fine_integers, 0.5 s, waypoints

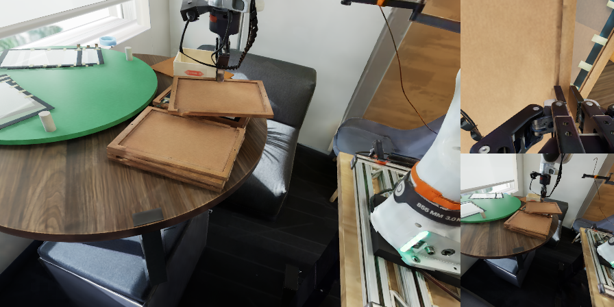R 536 -152 88, -2 3 -100, 44 -90 -4, 12. Camera 295 485 391, 21 -74 -65, -93 -36 12
53626,-15202,8817,-30239,-7023,199,1198

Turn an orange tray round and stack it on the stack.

54853,-19204,6233,-30824,-1138,60,20
